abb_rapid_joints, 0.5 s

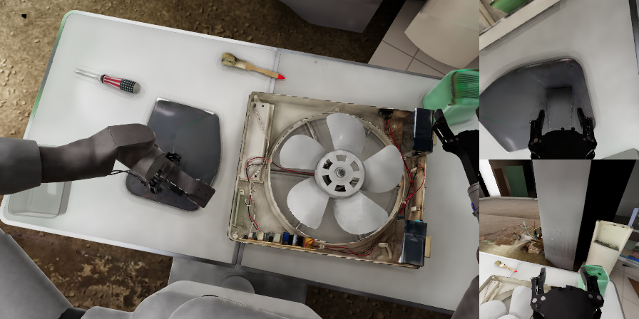R joints -16 28 28 -126 27 40 24, 464 -333 314, 93 25 -26, 26 -97 -1, 70. L joints -87 57 126 -116 -7 34 -47, 291 229 30, -1 -1 -100, -93 37 0, 70. Camera 159 20 1019, 20 4 -98, 19 -98 0
T_ROB_R: MoveAbsJ [-15.9,27.9,28.5,-126.1,27.2,40.4,24.2], vmax, fine, tool0;
T_ROB_R: g_MoveTo 70.2;
T_ROB_L: MoveAbsJ [-87.0,56.8,126.4,-115.7,-6.6,34.2,-47.3], vmax, fine, tool0;
T_ROB_L: g_MoveTo 70.2;

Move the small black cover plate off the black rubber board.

T_ROB_L: MoveAbsJ [-85.2,55.2,126.5,-114.1,-6.3,35.0,-46.0], vmax, fine, tool0;
T_ROB_L: g_MoveTo 69.7;
